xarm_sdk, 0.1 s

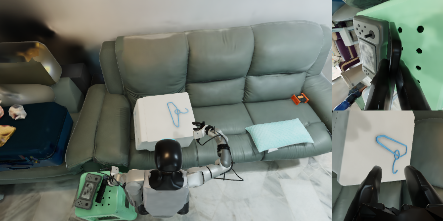R 351 -185 839, 56 63 -53, 59 15 79, 33. L 48 392 664, 3 66 -75, -14 -74 -66, 9. Camera -156 -20 1904, 51 1 -86, -2 -100 -2
right.set_servo_cartesian([350.8, -185.0, 838.9, 123.9, -16.8, 127.7])
right.set_gripper_position(355)
left.set_servo_cartesian([48.0, 392.3, 664.4, -138.7, 4.2, -7.0])
left.set_gripper_position(98)

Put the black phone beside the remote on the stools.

right.set_servo_cartesian([350.5, -185.2, 839.0, 123.9, -16.8, 127.7])
right.set_gripper_position(371)
left.set_servo_cartesian([31.8, 397.6, 659.4, -137.9, 5.4, -6.4])
left.set_gripper_position(0)
